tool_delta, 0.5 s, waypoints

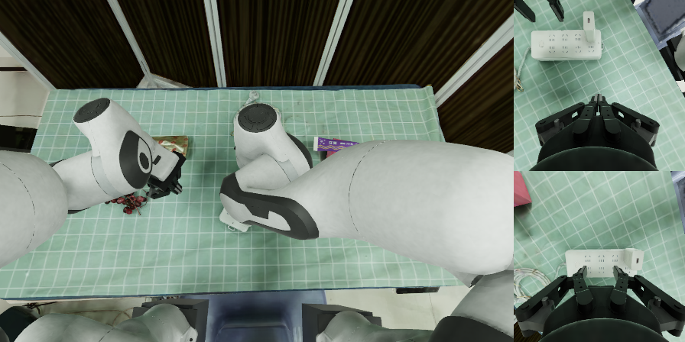R 10 737 271, 0 100 -1, -43 0 -90, 55. L -208 732 251, 23 97 -12, -45 0 -89, 1. Camera 852, 2 92 38, 100 -2 0

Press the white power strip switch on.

R499459513500500500446 L500500500500500500499
